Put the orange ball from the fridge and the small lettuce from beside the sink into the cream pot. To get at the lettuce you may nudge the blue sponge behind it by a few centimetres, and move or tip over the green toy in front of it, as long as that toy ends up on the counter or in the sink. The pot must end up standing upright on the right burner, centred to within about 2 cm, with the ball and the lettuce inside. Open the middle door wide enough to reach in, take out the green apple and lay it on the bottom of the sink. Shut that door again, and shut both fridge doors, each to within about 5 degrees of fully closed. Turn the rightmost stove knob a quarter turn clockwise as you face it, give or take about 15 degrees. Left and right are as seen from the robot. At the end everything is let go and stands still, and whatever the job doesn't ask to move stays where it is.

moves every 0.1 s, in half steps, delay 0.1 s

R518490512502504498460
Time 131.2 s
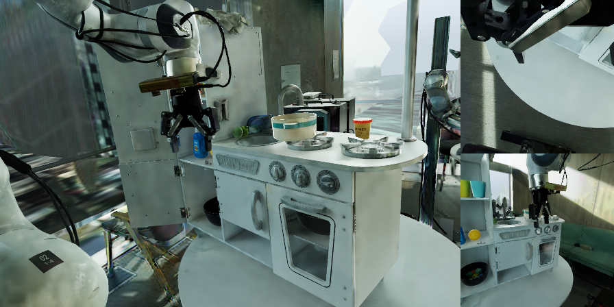C513 R472545421498599488407503538091e430468319

R536482523505508497460
R573464546507516493461
R606450567512522490471
R631440584514528488480
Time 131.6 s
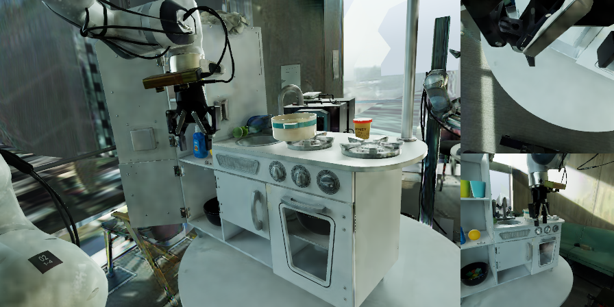C513 R476541424499600490409503541065e431468321

R643434594514530488490
R648434601514532488500
R649434603514532488500
R649442605514534488500
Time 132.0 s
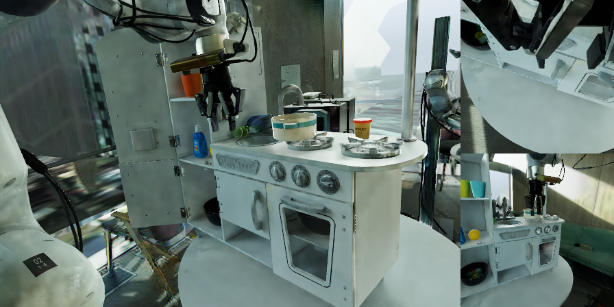C513 R495532436504600498415504553050e439469330

R649448607514534488500
R642464602512532488500
R634478598512530490500
R616492585510526492500
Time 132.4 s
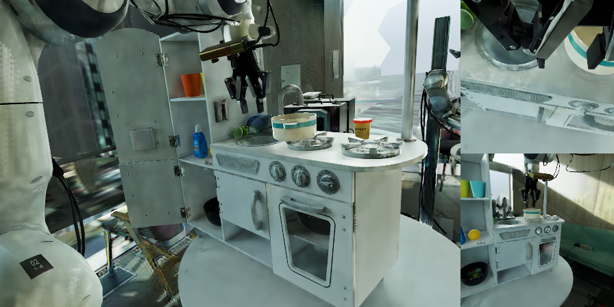C513 R515524449510599505424504565050e449473343

R604500576508522491500
R580502560507518493500
R564502547505514495500
R541500530503510496500
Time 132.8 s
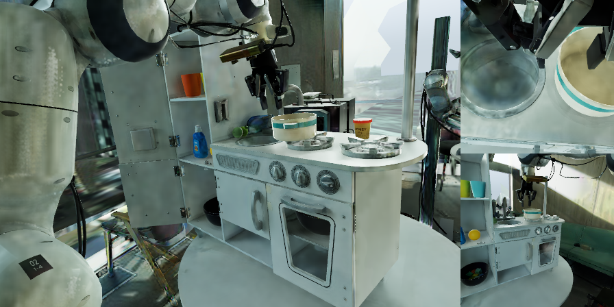C513 R529525459514599508431504572050e457479353

R527496517503508496500
R515496507500506498500
R510496500
R509498498
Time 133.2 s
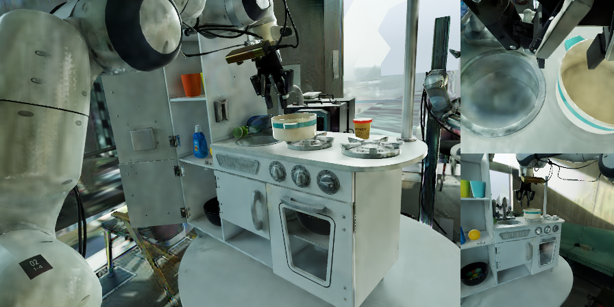C513 R532524462515598510433503574050e460481356

R507500497
R505502497
R503502496
hold
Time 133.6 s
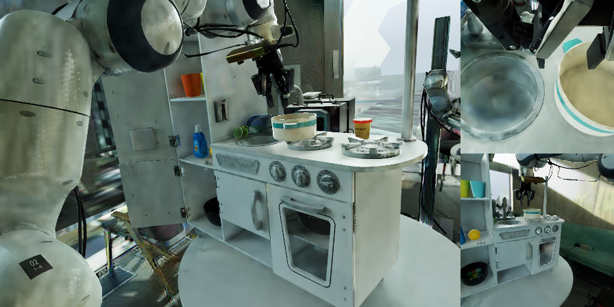C513 R533524462516598510434504575050e460482357

hold
hold
hold
hold
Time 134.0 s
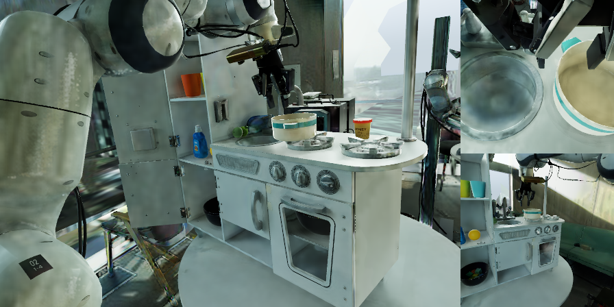C513 R533524462516598509434504575050e460482357

R496524501
R491548502
R491562502
R493568503
R496556501
R496544499
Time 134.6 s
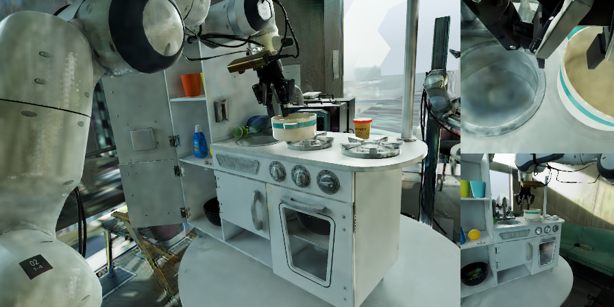C513 R533532462515599507434504575050e460482357

R496524497
R497510495
R497502495
R497498493
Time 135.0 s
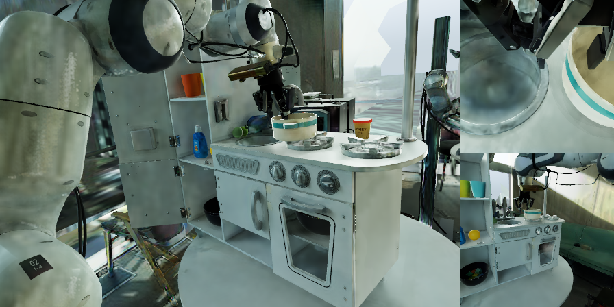C513 R533537463515599507434504575050e460482357

R497498493505498497460
R496500491502500498460
R494504491500500500460
R495506493500500500462
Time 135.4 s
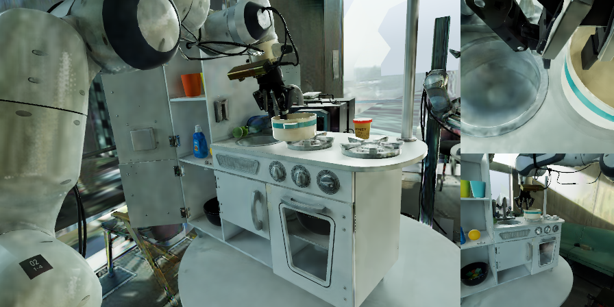C513 R533535463516598509434504575034e459481356

R498506498500500500471
R500506500500500500481
R502502502500500500490
hold
